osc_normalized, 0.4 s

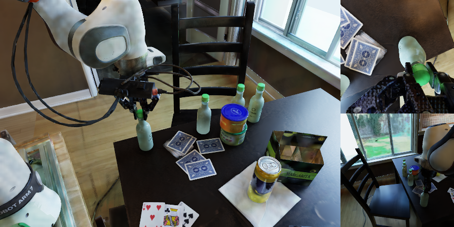R 356 108 156, 1 1 -100, -75 66 0, 25. Camera 172 -406 623, 37 66 -66, 85 -52 -4

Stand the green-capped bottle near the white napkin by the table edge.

[-0.029, -0.008, -0.013, -0.015, 0.032, 0.005, -0.33]
